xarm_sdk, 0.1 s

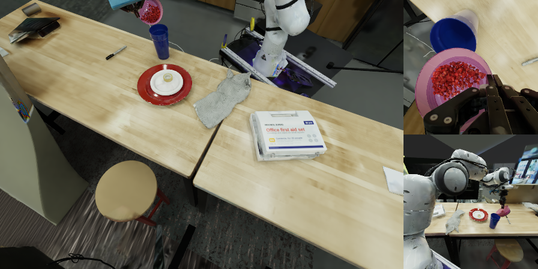R 513 -411 224, -27 -22 -94, 89 -42 -16, 4. Camera 875 428 724, -32 -36 -88, -75 66 1
arm.set_servo_cartesian([512.6, -411.5, 224.4, -170.6, 17.7, 67.6])
arm.set_gripper_position(42)

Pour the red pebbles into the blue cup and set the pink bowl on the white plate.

arm.set_servo_cartesian([512.1, -421.9, 230.0, -172.4, 19.5, 67.0])
arm.set_gripper_position(4)
